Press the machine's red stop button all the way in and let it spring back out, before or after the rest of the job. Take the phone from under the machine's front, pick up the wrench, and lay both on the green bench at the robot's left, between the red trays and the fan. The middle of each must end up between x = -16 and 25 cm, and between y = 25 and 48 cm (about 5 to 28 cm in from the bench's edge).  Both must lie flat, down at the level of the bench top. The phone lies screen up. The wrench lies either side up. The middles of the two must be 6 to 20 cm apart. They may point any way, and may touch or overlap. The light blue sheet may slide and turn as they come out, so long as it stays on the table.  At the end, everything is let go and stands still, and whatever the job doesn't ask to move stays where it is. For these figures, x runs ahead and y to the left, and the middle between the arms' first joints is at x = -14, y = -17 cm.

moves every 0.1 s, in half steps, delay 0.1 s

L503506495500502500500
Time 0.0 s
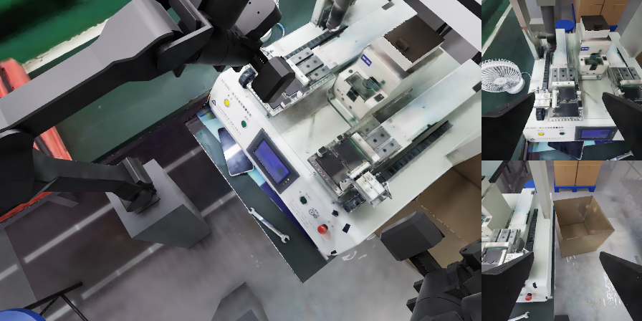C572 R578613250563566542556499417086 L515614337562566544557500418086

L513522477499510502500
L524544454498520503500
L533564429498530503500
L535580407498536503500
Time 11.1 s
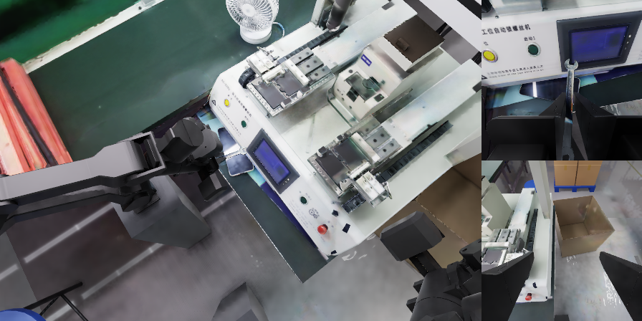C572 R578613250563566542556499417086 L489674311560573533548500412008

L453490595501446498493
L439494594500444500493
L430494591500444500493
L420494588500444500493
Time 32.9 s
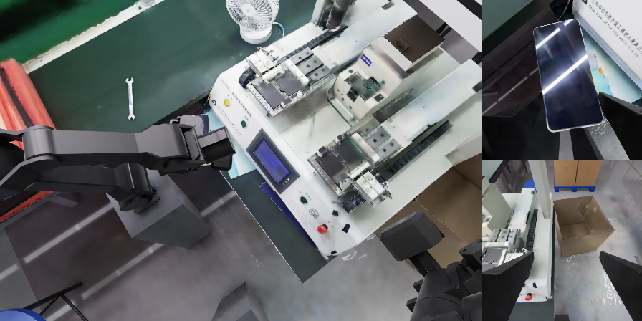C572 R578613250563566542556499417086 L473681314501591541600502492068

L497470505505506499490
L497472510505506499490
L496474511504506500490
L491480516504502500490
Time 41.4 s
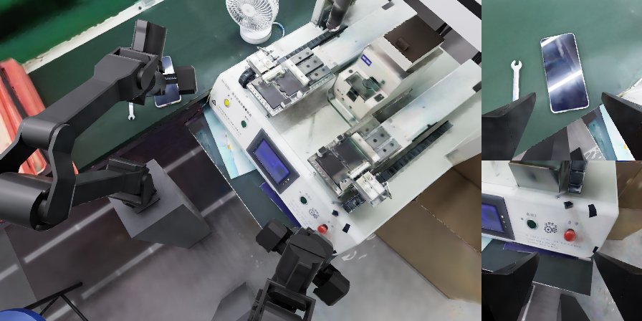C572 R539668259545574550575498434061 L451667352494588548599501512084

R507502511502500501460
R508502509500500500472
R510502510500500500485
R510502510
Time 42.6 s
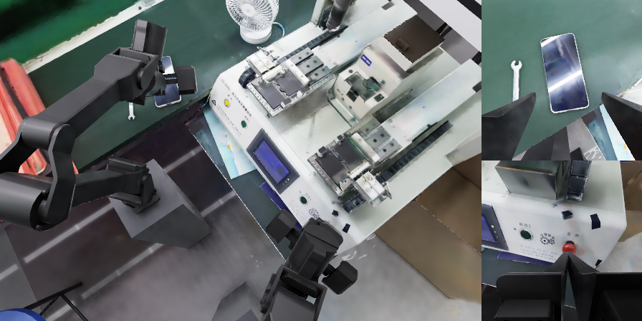C572 R544671263545574550575499434000 L451667352494588548599501512084

R504502505
R504502505
R504504505
R506502506
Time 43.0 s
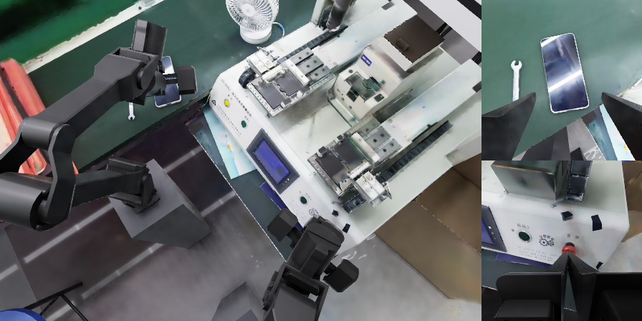C572 R545672264545574550575499434000 L451667352494588548599501512084

R507502504
R506504506
R502504504
R504502505
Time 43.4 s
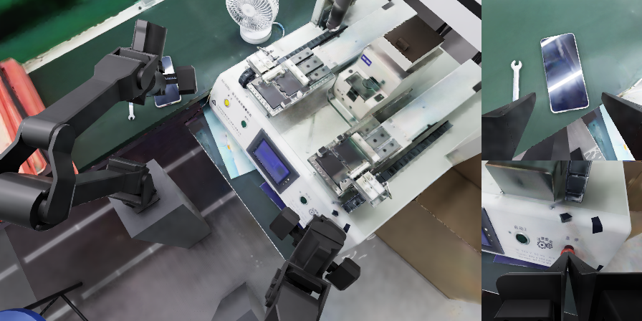C572 R546673265545574550575499434000 L451667352494588548599501512084

R506502506
R504502505
hold
hold
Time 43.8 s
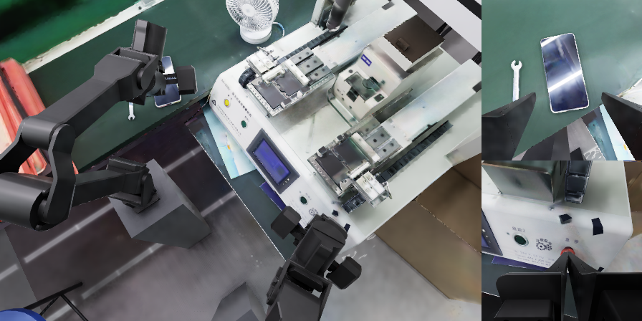C572 R547673265545574550575499434000 L451667352494588548599501512084

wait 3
R503500502
R504502505
R502502504
R503504502
R502502504
R502500504
R504500505
R502500504
R502500504
R502500504
R502500504
R502498504
R502498504
R502500504
R502500504
R496492500
R490484494
R484480491
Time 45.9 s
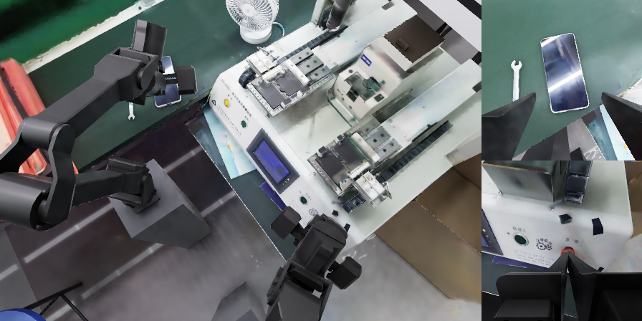C572 R546673265544574550576499434000 L451667352494588548599501512084

R483480490
R484480488
R484480488
R484478488
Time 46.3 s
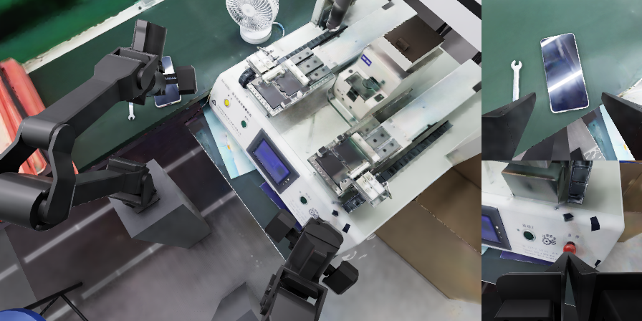C572 R543669263544574550576499435000 L451667352494588548599501512084

R484480488
R492488493
R498496499
R501496503
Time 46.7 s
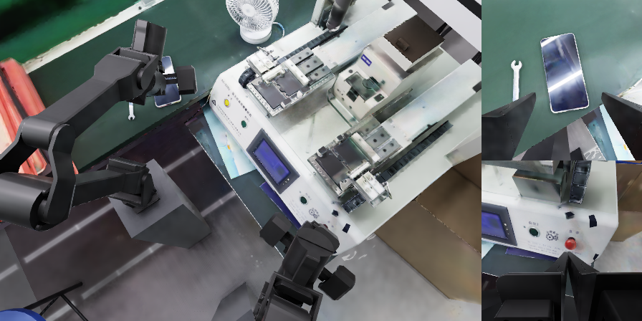C572 R540666261544574550576499435000 L451667352494588548599501512084

hold
hold
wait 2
R496496495500500500540
R490490494500500500540
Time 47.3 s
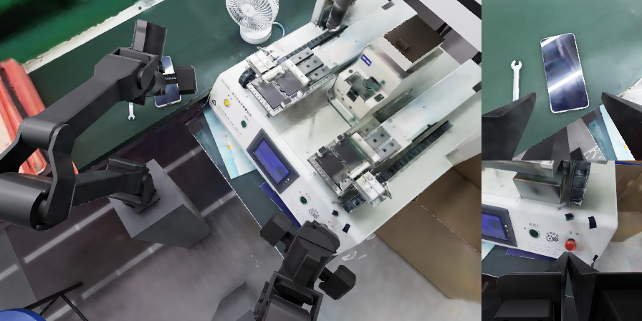C572 R540665262544574550576499435004 L451667352494588548599501512084

R486488492500500500540
R488486493500500500540
R489486491500500500539
R489486491500500500527
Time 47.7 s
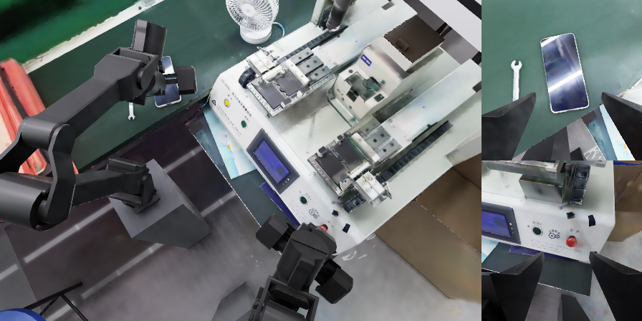C572 R538663260544574550576499435070 L451667352494588548599501512084

R489486491500500500506
R489486491
R491486492
R491486492
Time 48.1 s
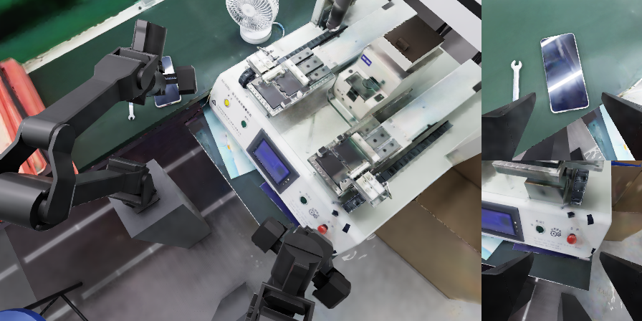C572 R536660258544574550576499435086 L451667352494588548599501512084

R494492494
R497498498
hold
hold
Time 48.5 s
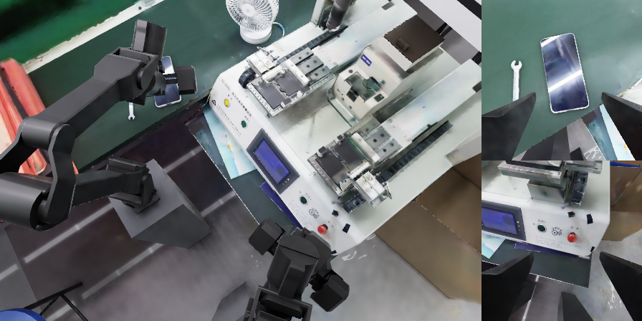C572 R535659258544574550576499435086 L451667352494588548599501512084

hold
hold
hold
hold
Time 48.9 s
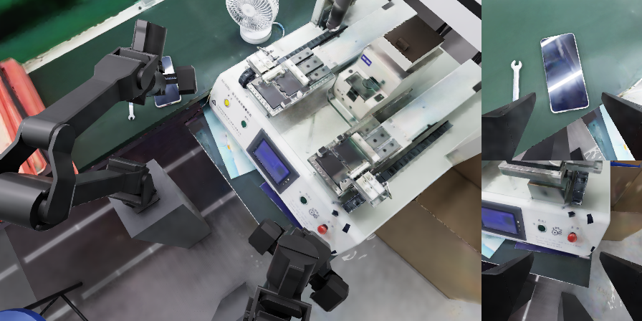C572 R535659258544574550576499435086 L451667352494588548599501512084

hold
hold
hold
hold
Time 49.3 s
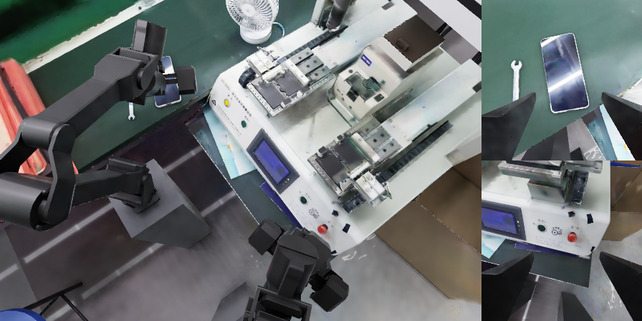C572 R535659258544574550576499435086 L451667352494588548599501512084

hold
hold
hold
hold
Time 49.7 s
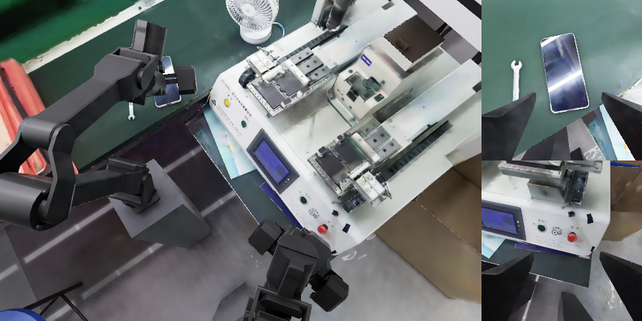C572 R535659258544574550576499435086 L451667352494588548599501512084

done
